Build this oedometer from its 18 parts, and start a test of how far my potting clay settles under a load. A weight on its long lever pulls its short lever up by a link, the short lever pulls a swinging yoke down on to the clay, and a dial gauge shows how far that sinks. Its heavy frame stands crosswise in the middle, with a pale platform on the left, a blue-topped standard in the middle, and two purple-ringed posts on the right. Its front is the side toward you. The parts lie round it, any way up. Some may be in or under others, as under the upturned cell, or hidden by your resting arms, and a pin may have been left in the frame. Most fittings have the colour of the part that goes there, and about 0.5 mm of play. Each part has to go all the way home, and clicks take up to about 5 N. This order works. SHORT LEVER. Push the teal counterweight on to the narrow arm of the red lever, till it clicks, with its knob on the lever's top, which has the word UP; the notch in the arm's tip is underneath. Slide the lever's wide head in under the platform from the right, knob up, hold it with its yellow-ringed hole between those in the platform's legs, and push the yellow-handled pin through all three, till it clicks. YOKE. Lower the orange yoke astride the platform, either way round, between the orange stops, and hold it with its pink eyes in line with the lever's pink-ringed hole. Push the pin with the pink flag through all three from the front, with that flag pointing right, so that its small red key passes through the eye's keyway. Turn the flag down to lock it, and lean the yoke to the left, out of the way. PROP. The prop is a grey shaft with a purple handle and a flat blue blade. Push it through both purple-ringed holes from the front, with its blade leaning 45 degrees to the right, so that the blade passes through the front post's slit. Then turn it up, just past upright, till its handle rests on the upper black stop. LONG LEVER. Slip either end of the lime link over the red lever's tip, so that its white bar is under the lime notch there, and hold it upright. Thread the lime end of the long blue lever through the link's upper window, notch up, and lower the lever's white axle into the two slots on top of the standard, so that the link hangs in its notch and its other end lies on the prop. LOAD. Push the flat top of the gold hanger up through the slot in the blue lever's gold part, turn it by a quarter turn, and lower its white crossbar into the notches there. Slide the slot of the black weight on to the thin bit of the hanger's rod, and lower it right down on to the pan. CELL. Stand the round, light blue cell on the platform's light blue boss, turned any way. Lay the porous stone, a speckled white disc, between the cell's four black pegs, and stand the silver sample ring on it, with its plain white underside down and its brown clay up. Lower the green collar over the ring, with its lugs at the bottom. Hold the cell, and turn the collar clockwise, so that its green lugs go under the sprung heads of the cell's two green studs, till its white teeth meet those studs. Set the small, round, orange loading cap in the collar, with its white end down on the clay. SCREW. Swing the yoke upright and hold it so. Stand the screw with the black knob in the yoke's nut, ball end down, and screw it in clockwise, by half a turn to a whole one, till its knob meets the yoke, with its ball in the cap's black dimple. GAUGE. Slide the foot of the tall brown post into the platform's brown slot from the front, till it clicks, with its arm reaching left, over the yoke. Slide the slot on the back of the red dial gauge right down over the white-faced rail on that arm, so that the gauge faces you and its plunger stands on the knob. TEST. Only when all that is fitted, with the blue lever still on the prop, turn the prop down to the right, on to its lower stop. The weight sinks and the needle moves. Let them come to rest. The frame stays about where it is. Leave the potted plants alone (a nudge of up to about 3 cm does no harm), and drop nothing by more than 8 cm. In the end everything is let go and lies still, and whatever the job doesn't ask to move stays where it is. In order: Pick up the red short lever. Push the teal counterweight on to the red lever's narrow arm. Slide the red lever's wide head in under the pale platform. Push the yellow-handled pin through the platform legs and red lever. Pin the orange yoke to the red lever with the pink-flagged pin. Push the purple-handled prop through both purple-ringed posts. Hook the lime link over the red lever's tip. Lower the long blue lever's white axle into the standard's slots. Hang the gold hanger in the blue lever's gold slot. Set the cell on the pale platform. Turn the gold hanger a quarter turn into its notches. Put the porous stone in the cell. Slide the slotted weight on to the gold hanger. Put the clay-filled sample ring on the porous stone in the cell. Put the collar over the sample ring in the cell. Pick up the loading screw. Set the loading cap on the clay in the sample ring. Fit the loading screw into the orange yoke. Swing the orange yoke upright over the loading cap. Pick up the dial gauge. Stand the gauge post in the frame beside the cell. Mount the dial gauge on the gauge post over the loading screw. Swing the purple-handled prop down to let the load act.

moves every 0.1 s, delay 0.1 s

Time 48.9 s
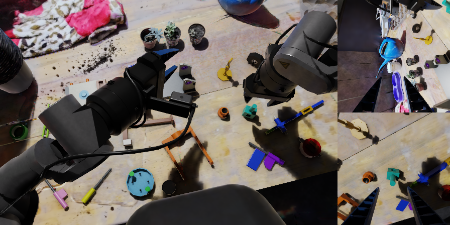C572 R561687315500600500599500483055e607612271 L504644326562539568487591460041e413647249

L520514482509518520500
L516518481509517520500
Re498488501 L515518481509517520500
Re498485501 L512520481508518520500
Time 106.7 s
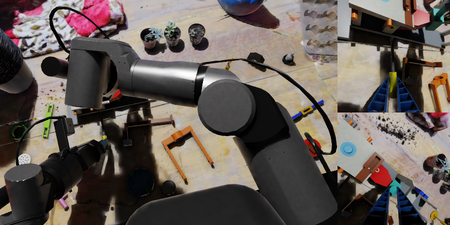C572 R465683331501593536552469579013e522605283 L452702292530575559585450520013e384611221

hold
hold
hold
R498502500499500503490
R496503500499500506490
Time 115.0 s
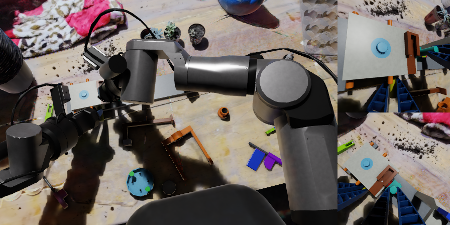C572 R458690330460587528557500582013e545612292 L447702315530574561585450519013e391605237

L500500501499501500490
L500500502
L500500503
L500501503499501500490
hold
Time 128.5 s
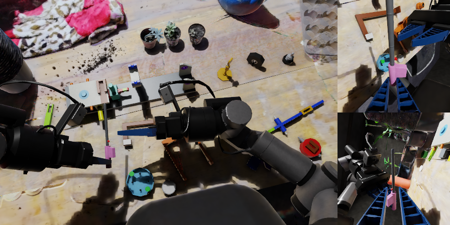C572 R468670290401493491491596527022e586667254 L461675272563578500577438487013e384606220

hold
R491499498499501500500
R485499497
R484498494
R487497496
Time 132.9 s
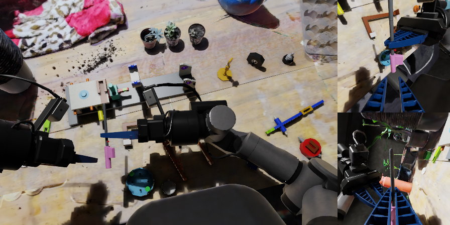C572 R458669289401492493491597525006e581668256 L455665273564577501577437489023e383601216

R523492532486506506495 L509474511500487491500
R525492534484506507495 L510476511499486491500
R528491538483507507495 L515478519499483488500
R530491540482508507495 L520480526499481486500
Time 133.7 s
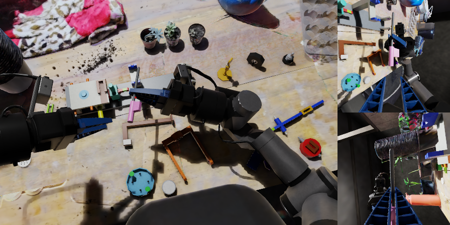C572 R476660315404476516473595484006e582670252 L467649291577554534551416518027e383599211

R516496520490504504495 L516503517499490492500
R516496521491504503495 L515503515499491493500
R511499513495503502495 L515503514499492494500
R505500505 L515502514499492494500
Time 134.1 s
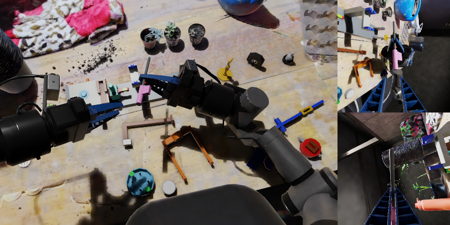C572 R482658323407473524467590473006e582670252 L472649300576546546538411525027e383602214

R502501501 L510501507500496497500e500510507
R502501502 L505501500e500507502
R502501502 L502501499
R502501501 L502502498
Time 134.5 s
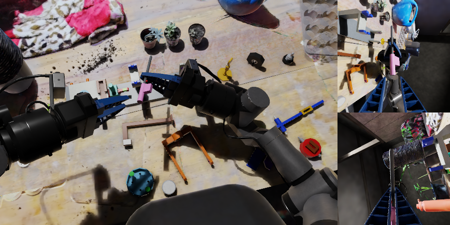C572 R482658323407473525467590472006e583670252 L475649303575543550534410527027e383605217

L502502498
L502501499
L501501499
hold
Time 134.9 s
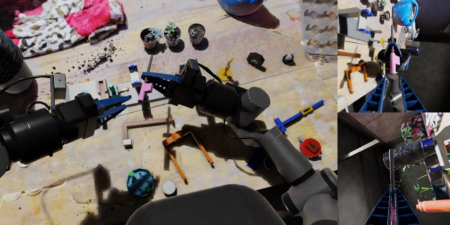C572 R483658323407473525466590473006e583670252 L475649303575543550534410527027e383605217

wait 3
L508503504
L514507507
L514506507499500500500
L510505507
L508504507
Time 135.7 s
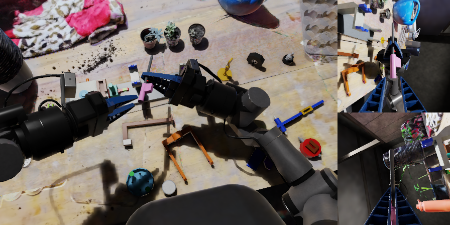C572 R483658323407473525466590473006e583670252 L480652305575543550533410528027e384606222

L506504506
L505503505
L505503505
L503502504
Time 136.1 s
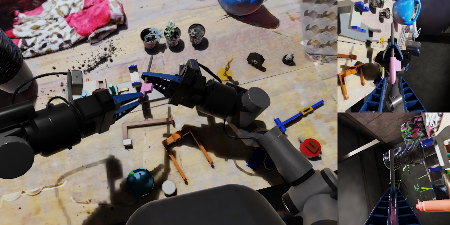C572 R483658323407473525466590473006e583670252 L483653306575543549533410529027e386606226

L503502504
L504502505
L503502504
L501501502501500500473
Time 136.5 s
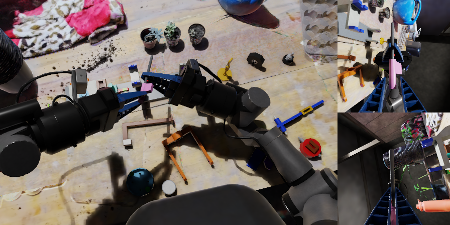C572 R483658323407473525466590473006e583670252 L485654308575543549533410529027e386606228

L499500502501500500473
L499500501500500500486
L499500501500500500489
L499500501500500500489
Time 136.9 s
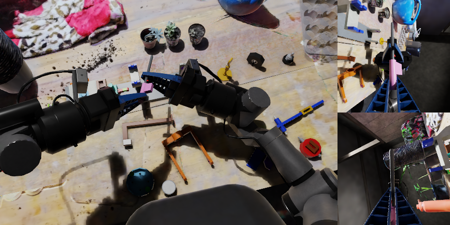C572 R483658323407473525466590473006e583670252 L485654308575543549533410528013e386607228

L499500501500500500489
hold
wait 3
R500500500500500499514
R500500500500500499510
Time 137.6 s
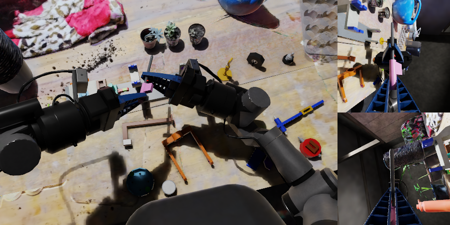C572 R483658323407473525467590473007e583670252 L485654308576543549533410528013e386607228

R500500500500500500507
hold
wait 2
R509503498
R516505495
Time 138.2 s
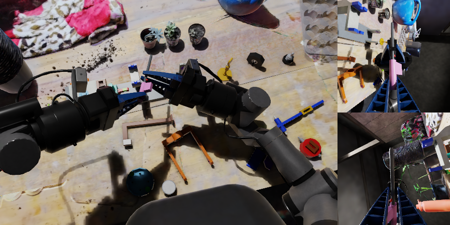C572 R483658323407473525467590473015e583669252 L484654308575543550533410528013e386607228

R519506496
R511502498
R509501499
R509501498
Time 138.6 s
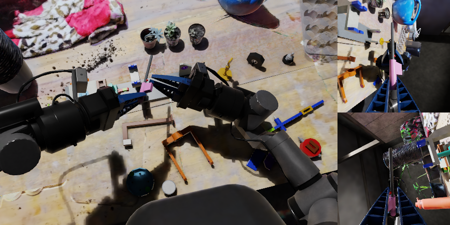C572 R488660322407473525467590472015e586669249 L485654308575543549533410528013e386607228

R510502498
R509502498
R508501498
R507501499
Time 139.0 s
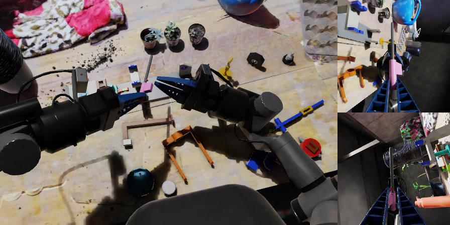C572 R492661321407473525467590472015e587669248 L485654308575543549533410528013e386607228

R507501499
R507501499
R505501500e498502496
R502500501e497503498
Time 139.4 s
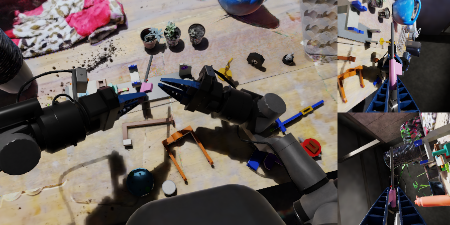C572 R494662320407474525467590472015e588669247 L485654308575543549533410528013e386607228

hold
hold
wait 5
L502488495501502500490
L504476490502503499490
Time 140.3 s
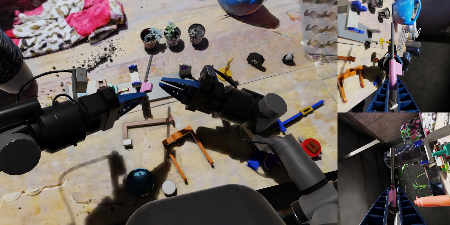C572 R494662320407473525467590473015e588670246 L485653308576543549533410528013e386607227

L504471485505503498490
L502473481507502497490
L496483475510500497490
L491492472513498497490
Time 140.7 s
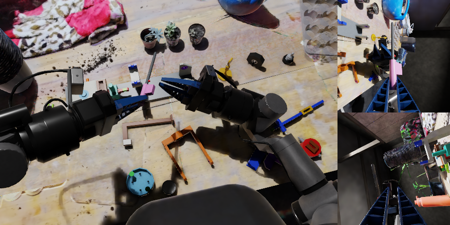C572 R494662320407473525467590473015e588670246 L486643301579536550532407518013e384605221

L484511477510494499490
L478525484506491500490
L475536486504491502490
L473540487503491504490
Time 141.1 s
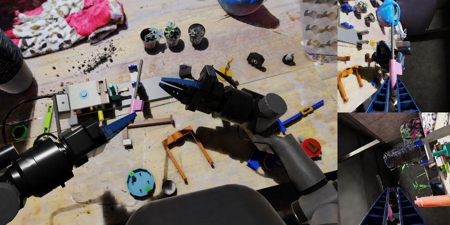C572 R494662320407473525467590473015e588669246 L479647293574528561532405505012e381610206

R490497491498495500521 L474542487503491504490
R480493482496489499521 L474542487502491505490
R473490474496485499512 L474542487501492505490e504517470
R472490472496484498500 L475542486501493505490
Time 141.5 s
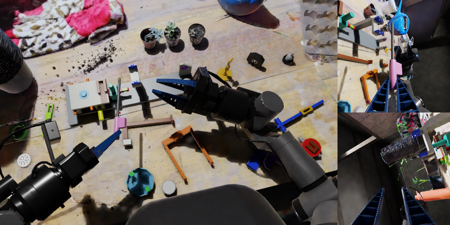C572 R489660316405475517470589465034e588668249 L469663288564530571538408504012e382618192

R466490465494481497500 L473544487501492507490
R463489460493479496500e489494521 L473545486499492506490e510517471
R463491454493477494500e487493522 L477543486499494506490
R466491453493477493500 L477541487499493504490e503503492
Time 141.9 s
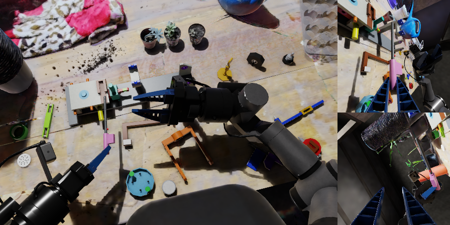C572 R476657301402480493486585450035e585665257 L459680282554535576547412506012e386627180

R470497451493476489500 L480538488499494505490e495491508
R474502449493477485500 L482538488499495504490e490488516
R480506450495478483500 L483540487498495504490e489488518
R484509452495479482500e484485524 L484538488498495503490e487487521
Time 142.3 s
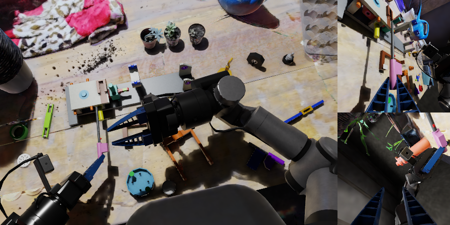C572 R465656282407494463519578440035e581659268 L454691279548537579552415508013e392634171

R489514456496482479500e483485522 L485535489499495503490e485487523
R492515457497483479500 L488530490498496502490e482485527
R498519462499485477500 L495515495e476478534
R502522466500487475500 L499505498e472474538
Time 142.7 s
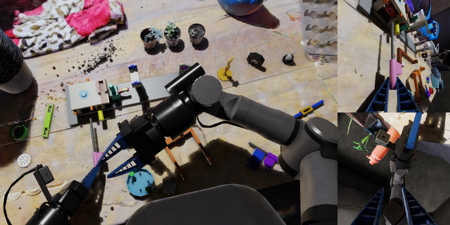C572 R461662264421518441556561444035e574652277 L449703275543541581555418512012e396639167

R507524471501489474500 Le471473538
R509526475502491474500e481479516 Le471473538
R512528482504494473500e482480514 Le471473538
R514528486506495473500 Le471473538
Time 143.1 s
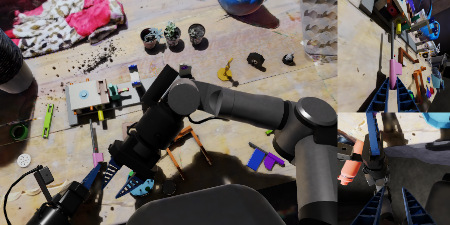C572 R464673254442545432581535453035e567642285 L449703275543541581555418513012e396639167

R518528495508498474500 Le471473539
R519527500510500474500 Le470473539
R521526506511502474500 Le470473539
R522524509512503475500e483481506 Le470473539
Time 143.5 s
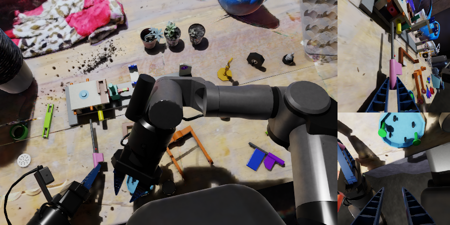C572 R471685253465571439589506455035e561632290 L449703275543541581555418513012e396639167

R523522515514505477500e485483505 Le470473539
R522520517515506478500 Le470473539
R522517523516508479500 Le470473539
R522515526517509481500 Le470473539
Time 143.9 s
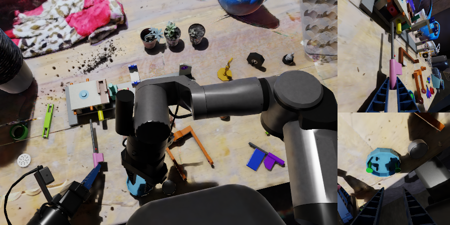C572 R480694260487590458582486445035e554624292 L449703275543541581555418513012e396639167

R522510531519510483500 Le470473539
R522507534520511484500 Le470473539
R519503533519510487500 Le470473539
R517501530517509490500e492491500 Le470473539
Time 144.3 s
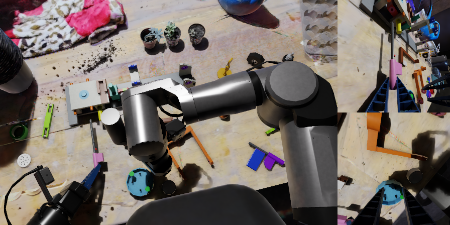C572 R488698273505599485568485428035e549616292 L449703275543541581555418513012e396639167

R514499526514508492500e494495499 Le470473539
R511499522512508493500 Le470473539
R509498519511507495500 Le470473539
R508498518510505496500 Le470473539
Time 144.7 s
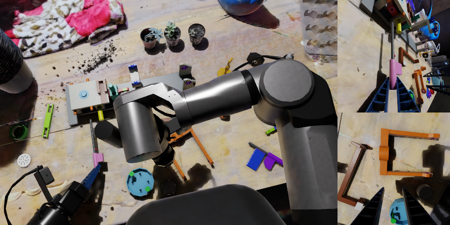C572 R493697284515599504556495418035e546613292 L449703275543541581555418513012e396639167

R508497517510504496500 Le470473539
R508497516510505496500 Le470473539
R505499509505503497500 Le470473539
R503500502 Le470473539
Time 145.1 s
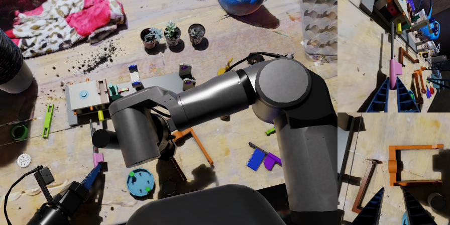C572 R496696291520597516550504413035e544611292 L449703275543541581555418513012e396639167

Le470473539
Le470473539
Le470473539
Le470473539
Le505504496
Le510509491
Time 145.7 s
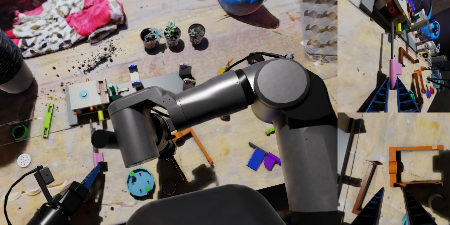C572 R496696291521596516550503413035e544610292 L449703274543541581555417513012e397639166

L498499502e515513487
L498500501e522518483
L497500501e529521481
L496501501e533524481
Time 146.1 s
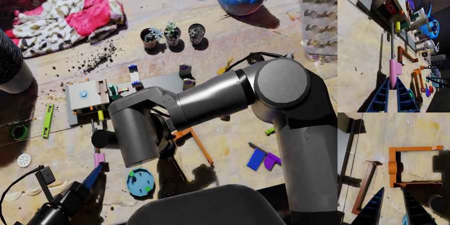C572 R496696291521596516550503413035e544610292 L450703274544540580555417511012e401643163

L496501501
L495503500498497500490
L496504499
L499502499e513508494
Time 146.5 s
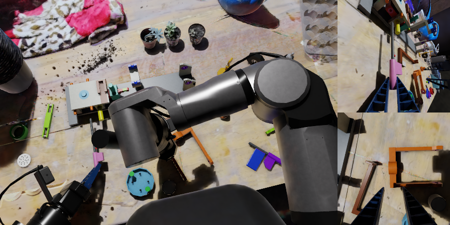C572 R496696291521596516550503413035e544610292 L449703275543540581555417512013e406647160

L499502499
L498502500
L499502500
hold
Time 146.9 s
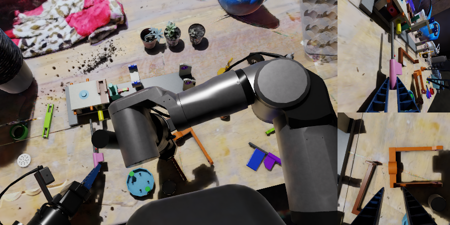C572 R496696291521596516550503413035e544610292 L449703275542541581555418513013e409648159

hold
hold
hold
hold
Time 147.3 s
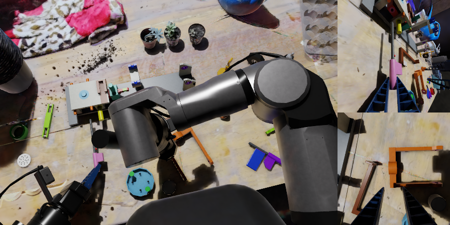C572 R496696291521596516550503413035e544611292 L449703275542541581555418513013e409649159

R501510502
R503518503
R503521502
R501512500
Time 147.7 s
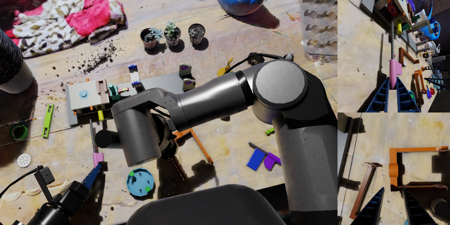C572 R497700292521596516550504413035e544612292 L449703275542541581555418513013e409649159

R501510500
R501510501
R501511500
R500509500
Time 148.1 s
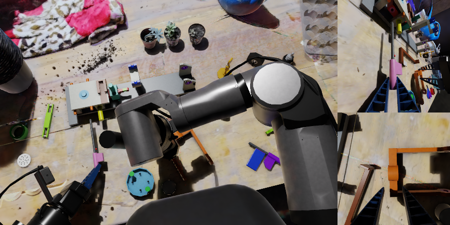C572 R498704293521596516550503413035e544615292 L449703275542541581555418513013e409649159

R500508500
R500507500
R500507500
R501507500
